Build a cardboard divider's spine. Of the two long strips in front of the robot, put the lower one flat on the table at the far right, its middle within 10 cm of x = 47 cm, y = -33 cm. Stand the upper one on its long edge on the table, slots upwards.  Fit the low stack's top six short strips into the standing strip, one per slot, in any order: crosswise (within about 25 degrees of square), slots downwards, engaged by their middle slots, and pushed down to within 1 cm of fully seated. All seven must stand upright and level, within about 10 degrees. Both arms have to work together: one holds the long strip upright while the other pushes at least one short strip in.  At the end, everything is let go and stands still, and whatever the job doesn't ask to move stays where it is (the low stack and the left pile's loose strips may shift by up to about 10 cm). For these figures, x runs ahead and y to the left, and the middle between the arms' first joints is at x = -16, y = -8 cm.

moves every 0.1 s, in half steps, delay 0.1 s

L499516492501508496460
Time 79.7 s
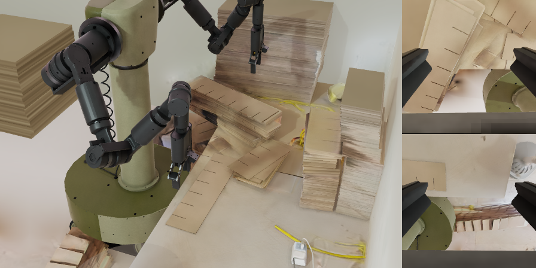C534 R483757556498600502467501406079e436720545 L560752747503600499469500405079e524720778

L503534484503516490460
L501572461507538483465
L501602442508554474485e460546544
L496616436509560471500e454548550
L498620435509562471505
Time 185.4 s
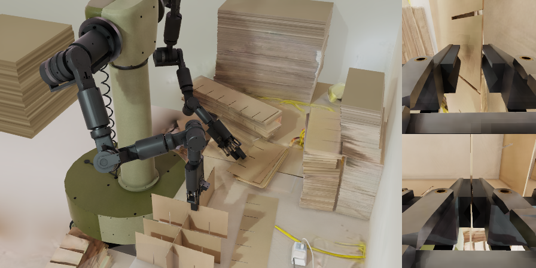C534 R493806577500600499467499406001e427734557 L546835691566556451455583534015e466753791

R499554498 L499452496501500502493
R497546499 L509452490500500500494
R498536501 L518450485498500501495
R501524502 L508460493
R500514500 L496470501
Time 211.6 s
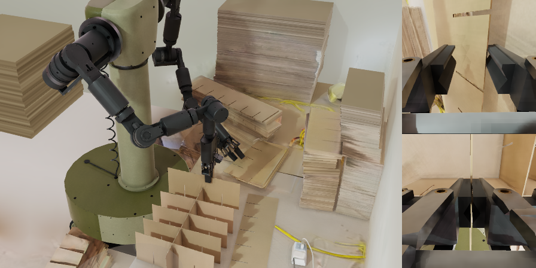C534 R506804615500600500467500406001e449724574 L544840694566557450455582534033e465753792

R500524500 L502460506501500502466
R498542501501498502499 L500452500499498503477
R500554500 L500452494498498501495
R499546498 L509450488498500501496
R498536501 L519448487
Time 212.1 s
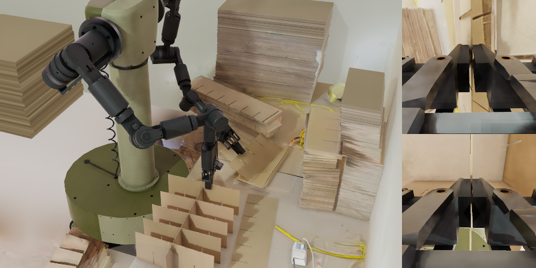C534 R506814615499600500468500405001e448726575 L545828692565557450455582534003e462752795

R499524503 L511460494
R500514500 L498470501
R500506500 L494486502
hold
hold
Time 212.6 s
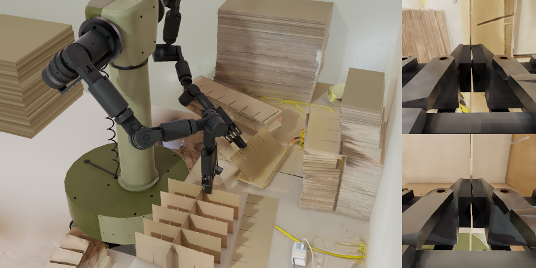C534 R506818615499600500468500405001e447727576 L547820691565556450455583534001e465752798

hold
R500500500500500500529 L499482492
R500500500500500500529 L500464481
R504492499499502498525 L495430463497506497499
R508482497499502498507 L491406450495512493499
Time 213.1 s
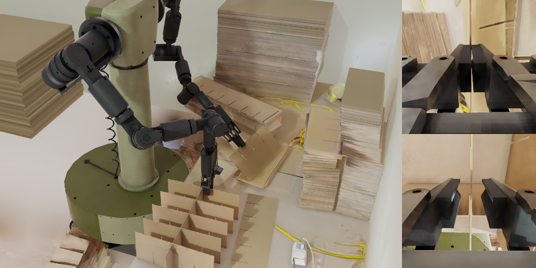C534 R506818615500600500468500405026e447727576 L545815688565557449455582535001e466751798

R504454499 L499406449490532484499
R502430499502500499500 L509414452486550478499
R501422504516494490500 L513424459488558472499e566464561
R502424506527490482500 L512426457487560471499e551470537
R503428503539488473500 L506424457484560472499
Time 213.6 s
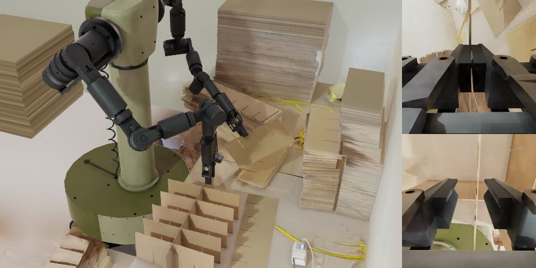C534 R507803616505600508471509405029e445726569 L546792675548540422485592537001e479746807

R506428504550486467500 L500424460484562472499
R505430502552486467500 L468424475479560471499
R508428504553488464500e390522435 L442424493475556473499
R508430504554488466500e394524457 L421430505474556475499
R507432502554488468500 L410432509474556473499
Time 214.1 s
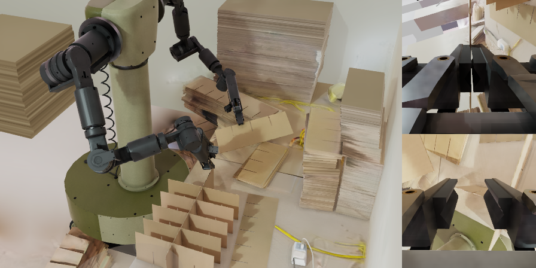C534 R509783619530580553495556417029e422731548 L537773669505516401528595516001e486744805

R507428508554488468500 L411432506474554475499
R506426511554486468500 L412436504477552476499
R506426511556486467500 L436452493486532484499
R508424510556486467500 L457468481493516492499
R510424511553488469500 L478486485497506497499
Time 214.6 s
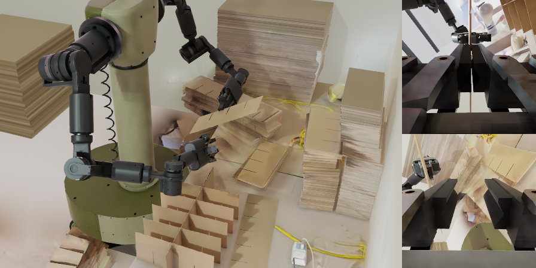C534 R511765620538533586529584455029e409737550 L517757669467500405547587484001e497741799

R514422514549488470500 L491496493
R512444523529492481500
R510464528514496493500
R505486520
R502496512
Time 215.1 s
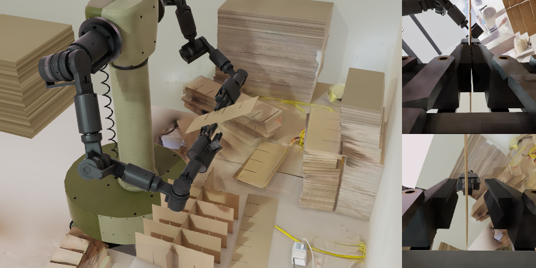C534 R513751626534500594547587483029e417741560 L514756667465499406547587482001e497741798

R501500504
hold
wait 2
R509496514496498501500
R518496526494496502500
R522494545
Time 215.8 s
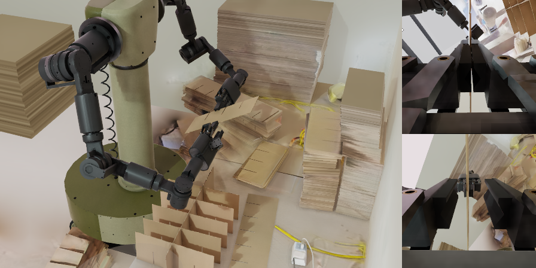C534 R515750628533502594547587482029e419741561 L514756667465499406547587482001e497741798

R523494560499498498500
R514496546
R507498527
R504500511
hold
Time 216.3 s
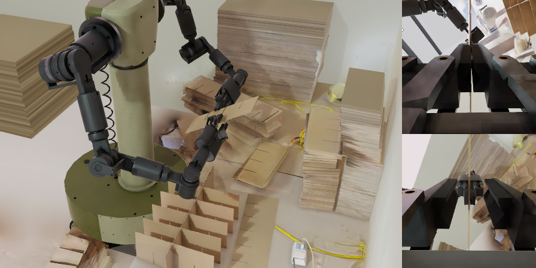C534 R519749638532502595547586482029e423741566 L514756667465499406547587482001e497741798

hold
hold
R500500500500500500471
R500500500500500500471
R500500500500500500481
hold
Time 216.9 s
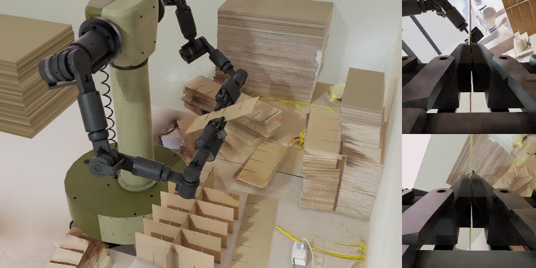C534 R519749638532502595547586482001e423741566 L515757667466500406547587483001e497741798

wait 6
L501500504501500502534
L505500507501500502534
R501498496 L512500528500498500528
R499498490 L519500546502498499509
R492508484493502505499 L529506570510488509500
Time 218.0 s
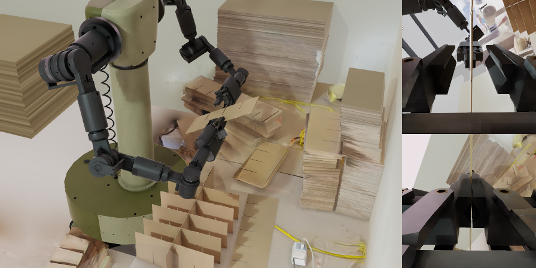C534 R519749638532502595547586482001e422740565 L516756671466499406547587483033e496740802

R487516481485504512499 L539508586517478517500
R490520484467510520499 L542516595526466525500
R495524491451516528499 L546518600532458531500
R494526494445518530499 L543520604535458534500
R494528494443518531499 L545520603535458532500e471402614
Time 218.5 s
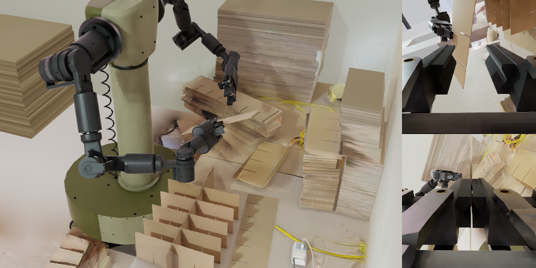C534 R516754635537539584523584451001e421735554 L529759697495518402523596516033e486728829

R494528496441516532499 L543520597532458531500
R493526498441514532499 L538520595532460531500
R495524498442516533499 L526516567523472522500
R498522494442516533499 L514510540514484510500
R497520497444514533499 L504506518506494504500
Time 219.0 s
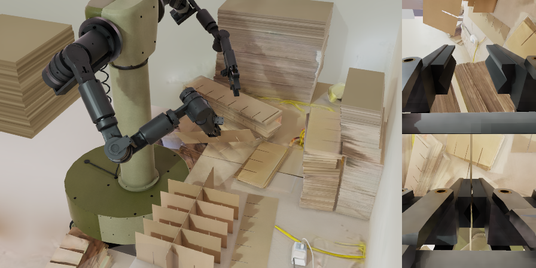C534 R514762634528582550491554416001e440720553 L538762715516540410494592539033e483708848

R494520500444516535499e613436621 L502502506
R492522503446514534499e592440633
R491524503449514531499
R493540505469508520499
R494558508486502509499
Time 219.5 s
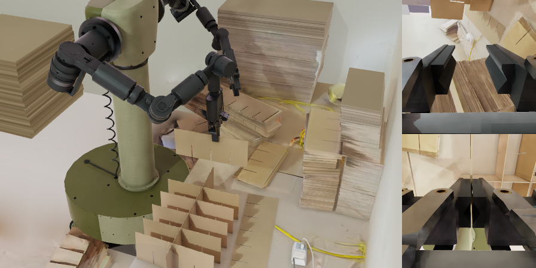C534 R513769634503600504469505405001e464705580 L538763717517541411492591541033e483705849

R496558499495502504499
R499548496
R499530498 Le491510499
R499514498 Le490510497
R500504500
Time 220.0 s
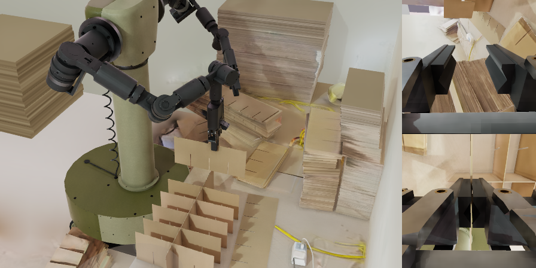C534 R512780634500600500468500405001e464707585 L538763717517541411491591541033e482706849

hold
hold
hold
hold
hold
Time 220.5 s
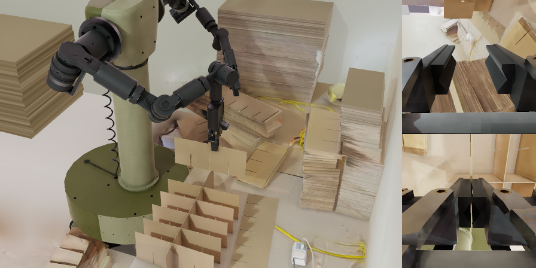C534 R512780634500600500468500405001e464707585 L538763717517541411492591541033e482706849

R497506499
R496510499
R496520499
R497530497
R498542501
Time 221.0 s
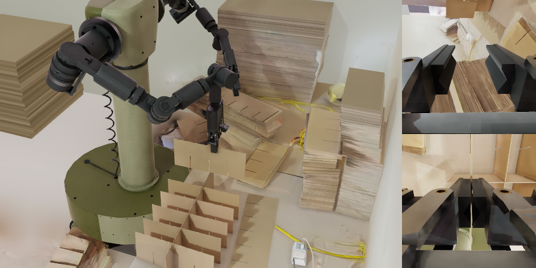C534 R511783634501600500468500405001e463709585 L538763717517541411492591541033e482707849

R501550504
R501548502
R500544500
R498532501
R498522501
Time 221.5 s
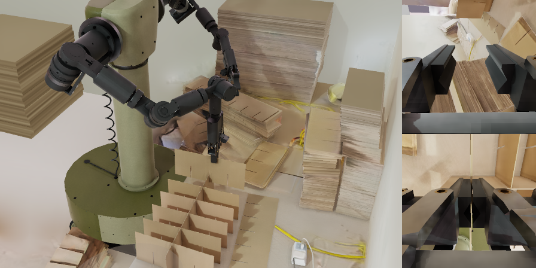C534 R512795633500600500467500406001e461713586 L538763717517541411492591541033e482707849

R501510502
hold
hold
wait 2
R500504500
R500506500
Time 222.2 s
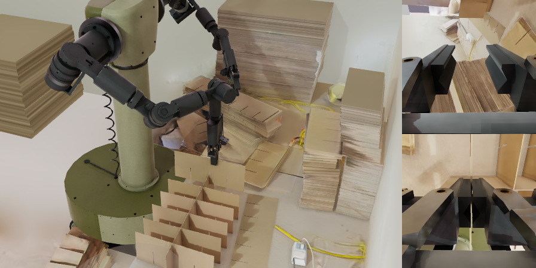C534 R512797634500600500467500406001e460714586 L538763717517541411492591541033e482707849

R501518502
R499530503
R499528503
R500524500
R500516500
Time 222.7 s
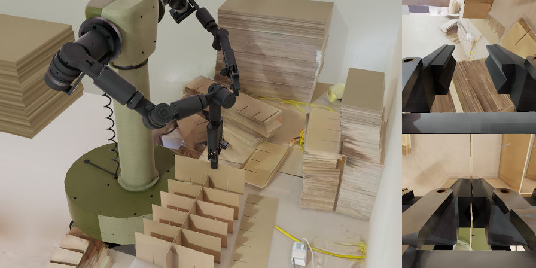C534 R512802634500600500467500406001e459715587 L538763717517541411492591541033e482707849

R498510501
R498504501
hold
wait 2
R500512500
R500524500
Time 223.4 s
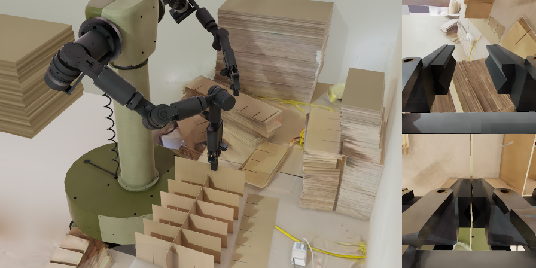C534 R512805634500600500467500406001e458717588 L538763717517541411492591541033e482707849

R500542500
R500554500
R500546500
R498536501
R501522502
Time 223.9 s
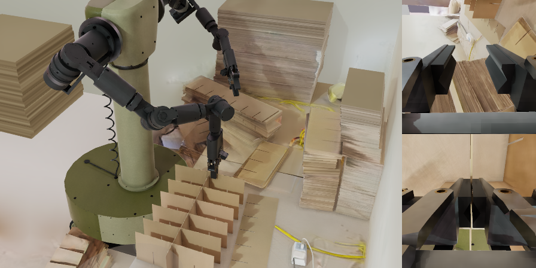C534 R512815634500600500467500406001e457719590 L538763717517541411492591541033e482707849

R500514500
R500506500
hold
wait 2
R501500502500500500529
R500500500500500500529
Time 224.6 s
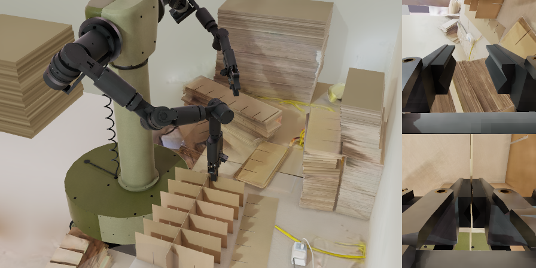C534 R512818634500600499467500405003e457719591 L538763717517541411492591541033e482707849

R502492499500500500525
R505484496500500500507
R503456497
R499432498
R489422470
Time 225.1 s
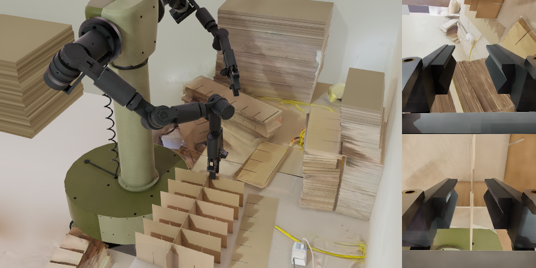C534 R512812634500600500468500405029e457718589 L538763717517541411492591541033e482707849

R482422443
R470430409
R464436392
R460440381
R458440383
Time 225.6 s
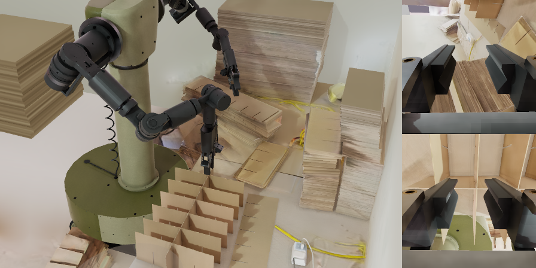C534 R505793615500600500469500405029e454715568 L538763717517541411492591541033e482707849

R458440383e452488407
R460438382e450484412
R460440387
R461442391
R475458424
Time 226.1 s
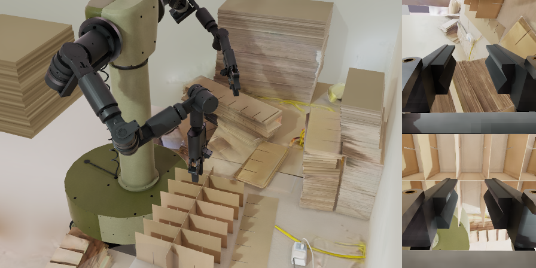C534 R494777585500600500468500405029e443710544 L538763717517541411492591541033e482707849

R484476455
R493490481
R497498492
hold
hold
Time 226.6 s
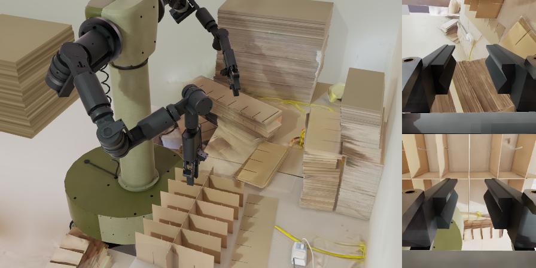C534 R491772576500600499468500405029e437706537 L538763717517541411492591541033e482707849

hold
hold
hold
hold
hold
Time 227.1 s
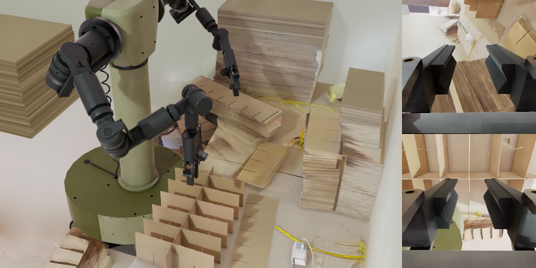C534 R491772576500600499468500405029e437706537 L538763717517541411492591541033e482707849

hold
hold
hold
hold
hold
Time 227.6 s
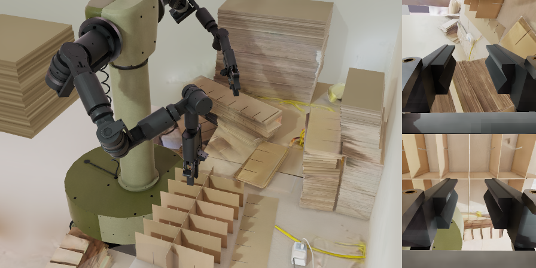C534 R491772576500600499468500405029e437706537 L538763717517541411492591541033e482707849

done
